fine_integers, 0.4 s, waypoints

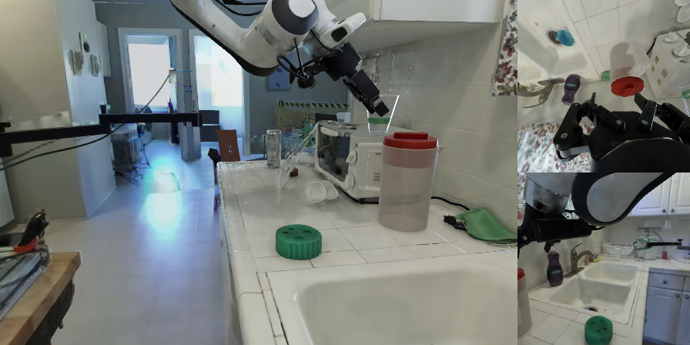R 767 294 283, 60 -21 -77, 30 95 -3, 87. Camera 366 -397 352, 18 95 -26, 98 -19 -1
76730,29430,28316,3550,24328,-1688,8741

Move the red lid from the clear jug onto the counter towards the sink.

77908,35474,29335,2860,23197,-1284,8742
